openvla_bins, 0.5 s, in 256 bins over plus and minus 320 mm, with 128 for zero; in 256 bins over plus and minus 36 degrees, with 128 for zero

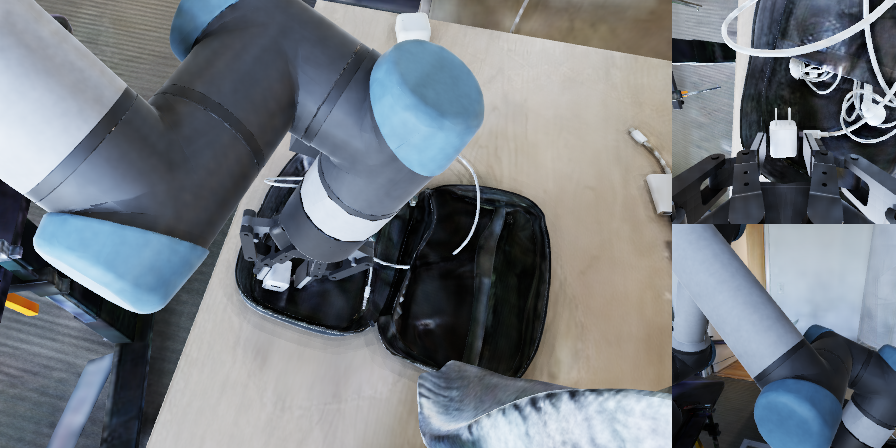R -55 49 551, -39 44 81, 92 25 31, 35. Camera 554, 0 -45 -89

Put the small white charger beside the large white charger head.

128 128 128 128 128 128 104
